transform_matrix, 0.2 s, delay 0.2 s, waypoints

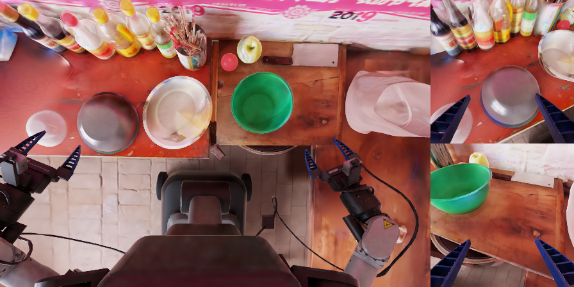R 248 -411 97, 77 31 -56, 36 -93 -1, 102. L 264 407 186, 74 -32 -58, -38 -92 3, 102. Camera 306 -4 827, -6 -5 -100, 1 -100 5
right matrix: 0.523 0.363 0.771 0.248 0.195 -0.932 0.306 -0.411 0.830 -0.010 -0.558 0.097; gripper: 0.102
left matrix: 0.550 -0.379 0.744 0.264 -0.199 -0.925 -0.324 0.407 0.811 0.030 -0.584 0.186; gripper: 0.102

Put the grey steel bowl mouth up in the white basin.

left matrix: 0.631 -0.348 0.693 0.354 -0.161 -0.933 -0.323 0.369 0.759 0.092 -0.645 0.116
